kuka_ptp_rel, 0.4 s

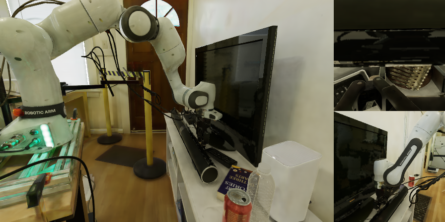R joints -8 62 8 -87 -12 147 24, 662 -4 13, -4 1 -100, 30 95 -1, 68. Camera 167 -666 433, 39 88 -27, 92 -40 0

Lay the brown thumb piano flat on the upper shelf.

PTP_REL {A1 0.29, A2 -12.61, A3 -0.55, A4 -11.33, A5 -1.11, A6 2.66, A7 1.51}
GRIP(28.0)
